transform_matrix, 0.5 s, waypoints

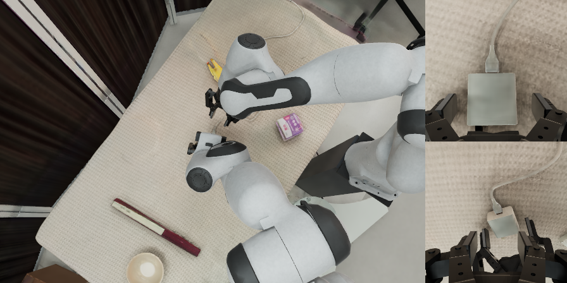R 479 -64 130, -3 42 -91, -100 -6 0, 43. L 457 14 25, 17 -39 -91, -92 -40 0, 78. Camera 329 187 1279, 11 -15 -98, -82 -58 0
right matrix: 0.056 -0.998 -0.029 0.479 -0.904 -0.063 0.422 -0.064 -0.423 0.003 -0.906 0.130; gripper: 0.043
left matrix: 0.359 -0.918 0.168 0.457 -0.831 -0.397 -0.390 0.014 0.425 0.001 -0.905 0.025; gripper: 0.078

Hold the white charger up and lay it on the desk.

right matrix: 0.055 -0.998 -0.030 0.478 -0.904 -0.063 0.422 -0.065 -0.423 0.004 -0.906 0.131
left matrix: 0.359 -0.918 0.169 0.460 -0.831 -0.397 -0.391 0.013 0.426 0.000 -0.905 0.020; gripper: 0.020
